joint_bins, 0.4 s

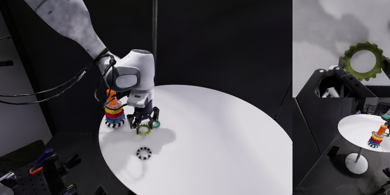R joints 8 23 -18 -127 13 149 88, 538 -103 43, 0 1 -100, 95 -30 -1, 67. Camera 190 -492 494, 60 64 -48, 72 -69 -2

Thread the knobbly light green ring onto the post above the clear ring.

142 83 128 124 101 92 162 75
